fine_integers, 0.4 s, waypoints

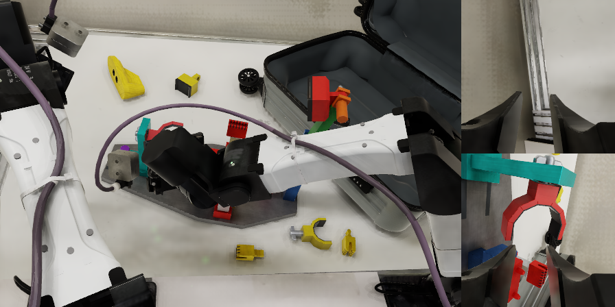R 246 168 125, 79 35 -50, 51 8 86, 34. L 219 410 239, 75 23 -62, -11 -88 -46, 29. Camera -252 190 710, 63 -15 -76, -8 -99 13
24630,16782,12499,14224,18911,11883,3385,21941,40987,23926,-24919,4070,-10963,2919

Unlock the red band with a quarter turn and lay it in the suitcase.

24152,14948,16297,19322,19732,11745,4190,21947,40990,23938,-24915,4061,-10973,2978
